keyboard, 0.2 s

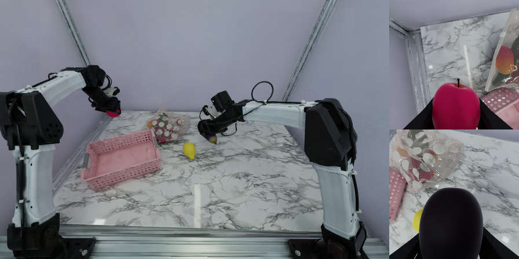R 68 469 538, -43 80 42, 85 20 49, 64. L -406 423 629, 5 91 41, 99 1 -15, 56. Camera 574, 1 65 76, 100 -2 0

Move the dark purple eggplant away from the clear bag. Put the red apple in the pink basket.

R> r4 s21 q3 x4 L> d2 s15 k1 e3 x5
